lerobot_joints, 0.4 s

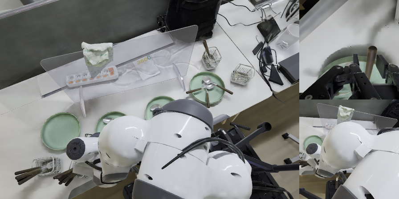R joints 32 20 10 -140 -27 159 105, 349 321 72, 7 -8 -99, 63 77 -1, 36. Camera 138 173 1039, 34 -17 -92, -45 -89 0
{"j1.pos": 32.3, "j2.pos": 19.7, "j3.pos": 9.6, "j4.pos": -140.1, "j5.pos": -26.6, "j6.pos": 158.8, "j7.pos": 105.0, "grip.pos": 40}

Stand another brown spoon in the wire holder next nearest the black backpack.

{"j1.pos": 34.4, "j2.pos": 24.7, "j3.pos": 7.0, "j4.pos": -137.4, "j5.pos": -29.2, "j6.pos": 161.8, "j7.pos": 108.0, "grip.pos": 40}
